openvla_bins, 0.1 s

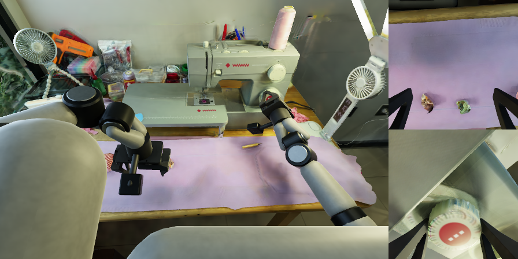R 269 -111 678, -2 -71 70, -71 -48 -52, 54. L -131 114 517, -4 71 71, -100 -3 -2, 89. Base. Camera 545, 0 -70 -72

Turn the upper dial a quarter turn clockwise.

128 128 128 128 117 139 140 128 128 128 128 128 128 253 128 128 128
